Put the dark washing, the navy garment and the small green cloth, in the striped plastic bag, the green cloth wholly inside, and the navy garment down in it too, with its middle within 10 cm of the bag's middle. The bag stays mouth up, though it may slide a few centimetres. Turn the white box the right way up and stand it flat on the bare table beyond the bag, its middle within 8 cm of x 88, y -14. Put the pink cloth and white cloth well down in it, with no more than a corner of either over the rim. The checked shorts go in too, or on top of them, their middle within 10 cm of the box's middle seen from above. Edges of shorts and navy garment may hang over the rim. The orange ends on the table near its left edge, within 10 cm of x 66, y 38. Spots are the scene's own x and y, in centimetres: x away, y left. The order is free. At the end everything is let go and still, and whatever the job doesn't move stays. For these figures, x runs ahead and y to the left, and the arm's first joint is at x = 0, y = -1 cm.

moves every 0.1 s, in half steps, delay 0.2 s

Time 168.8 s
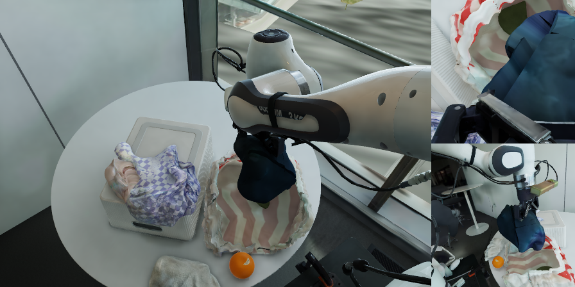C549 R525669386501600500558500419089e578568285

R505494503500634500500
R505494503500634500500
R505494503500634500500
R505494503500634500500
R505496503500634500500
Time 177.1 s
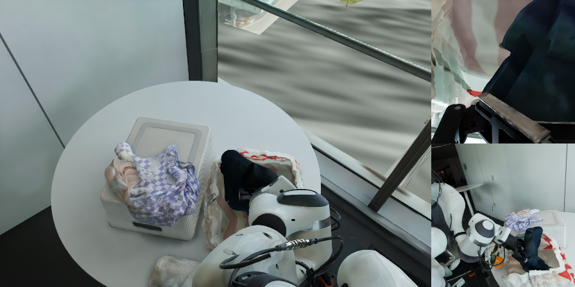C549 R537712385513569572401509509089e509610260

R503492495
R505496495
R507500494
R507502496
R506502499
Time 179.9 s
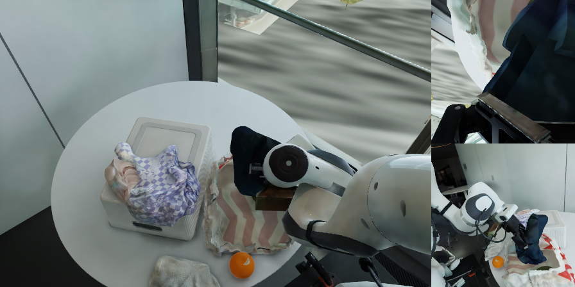C549 R542688385513584553401509510089e568570264

R487410525486490503500
R491402535486486501500
R490396543486484501500
R493394555487480499500
R493396565489476498500
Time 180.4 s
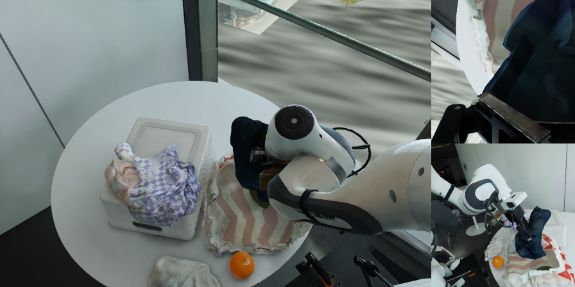C549 R542679388511590541401509505089e578569265

R492402571489474498500
R491412575489474498500
R487434558494480499500
R482452542496486501500
R479466525500492502500
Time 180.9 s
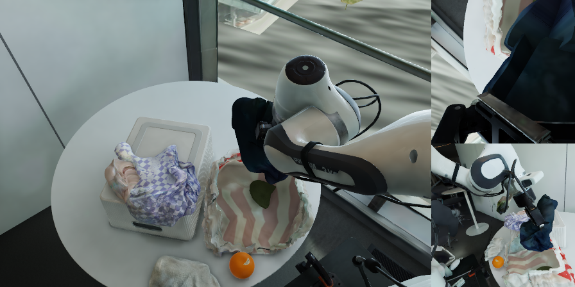C549 R545665397509593534401513493089e581568269

R479470515501494504500
R480470510503494504500
R482466510503494505500
R485470507505496503500
R493478504
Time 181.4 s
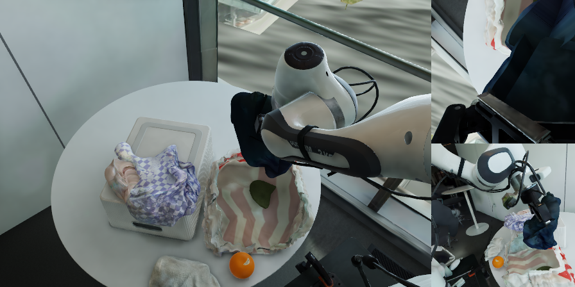C549 R544663400509594533401513489089e580568273

R498488498
R499494494
R501498494
R501500494
R503502495
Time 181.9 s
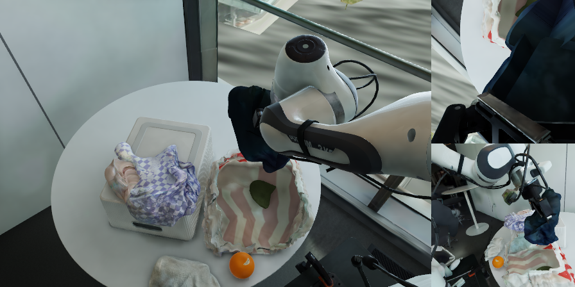C549 R542660402507594534401512488089e581568272

R504504497
R504504497
R504504497
R504502499
hold
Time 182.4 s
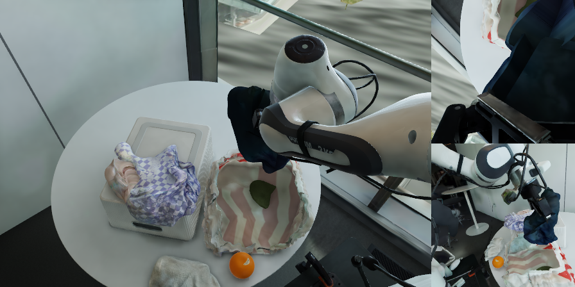C549 R542660401507594534402512488089e581568272

hold
hold
hold
hold
hold
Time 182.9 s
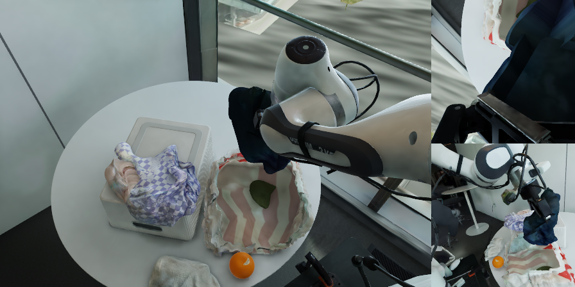C549 R543660401508594534401512488089e580568272

R490502531503488505500
R480504559504476507500
R475508585506466511500
R472514604506460511500
R472514600504464509500
R465516605504464507500
R459514609506462507500
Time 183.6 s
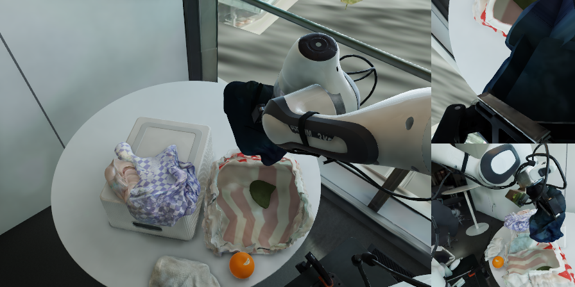C549 R540659409496592539404507474089e580568276

R459512600506464507500
R462514604506462507500
R461514610506460507500
R464512601506464507500
R463514608507462507500
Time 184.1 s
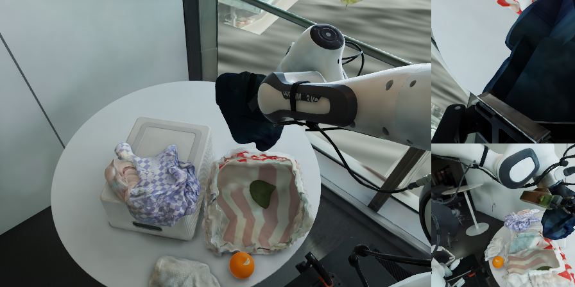C549 R535660424482590540411502454089e577568290

R461516610507460507500
R464516601507464505500
R467518605505462505500
R465518607506460507500
R465516599504462507500
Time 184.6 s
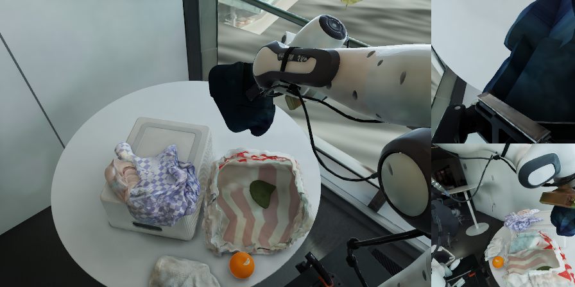C549 R530661441467586539424500435089e572572305

R464516603506460507500
R461518606506458507500
R461518598506462507500e477566607
R460524604506462511500e479578615
R457528607506460511500
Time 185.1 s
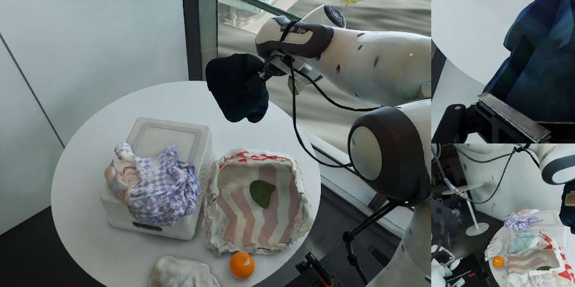C549 R526661454456583535439500421089e570578318

R461530600506462511500
R461542600509466514500
R459554600510468520500
R460558592510470520500
R460572584512476526500
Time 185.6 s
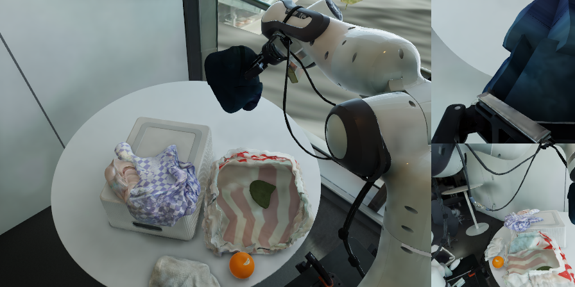C549 R521663469443577529455500411089e569589334

R459584576512482530500
R460584563510486531500
R462592553511488532500
R465596546513492534500
R467590539513492532500
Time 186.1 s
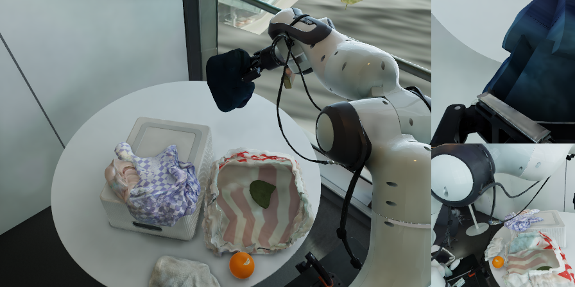C549 R516674481428563528464501407089e572604347

R472598534510494529500
R475598530509496525500
R476580521508496519500
R479576515507496515500
R482568510504496511500
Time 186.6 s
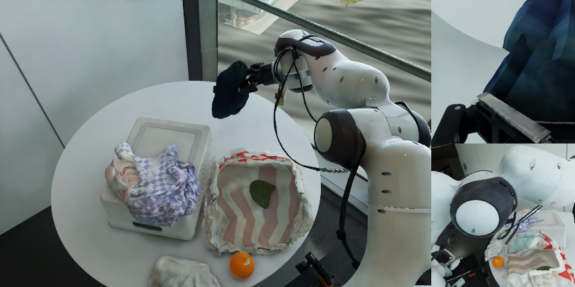C549 R513690487417546530466500406089e576618355

R481562506504496509500
R482552504503496505500
R484550501503496505500
R484546499501496506500
R484546499501496504500
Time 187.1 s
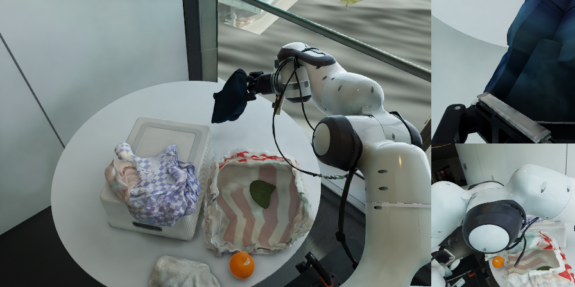C549 R513697488414541532466501406089e577626358

R485546497501496504500
R485546497501494504500
R485546497501494504500
R485546495501494504500
R482540493501494504500
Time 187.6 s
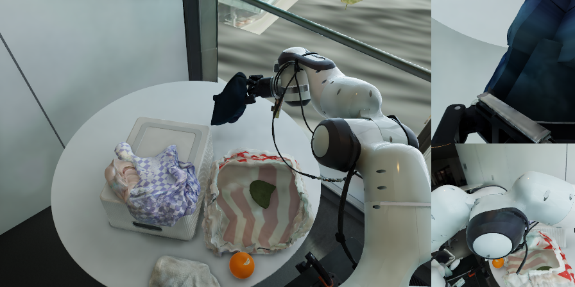C549 R513700489414539532465501406089e577628359

R482534493501494504500
R482528491500494502500
R484526491500494502500
R484524491500494502500
R484526491500494502500
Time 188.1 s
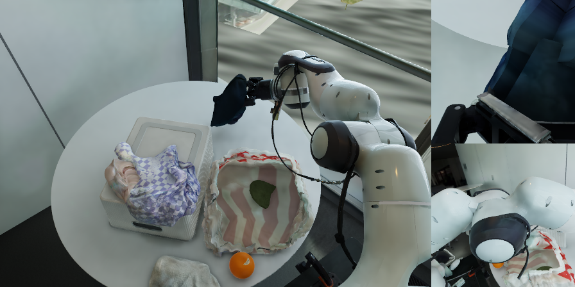C549 R513702489413538533465501406089e577631360

R486524493
R489520496
R491510498
R494502501
R498496500
